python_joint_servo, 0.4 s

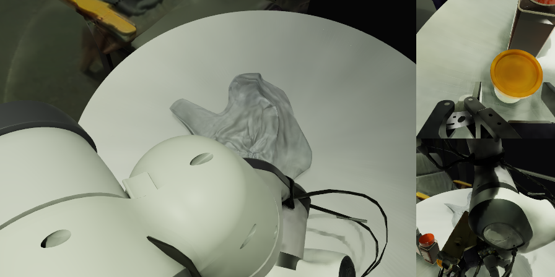R joints -12 36 -9 -126 44 120 13, 395 -28 23, -24 67 -71, 94 33 0, 69. Camera 249 -186 873, 40 33 -85, 63 -78 0
arm.servo_j([-0.203, 0.622, -0.158, -2.201, 0.775, 2.087, 0.224])
arm.gripper.move(0.069)

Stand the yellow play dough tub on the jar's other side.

arm.servo_j([-0.205, 0.554, -0.200, -2.188, 0.722, 2.010, 0.263])
arm.gripper.move(0.068)
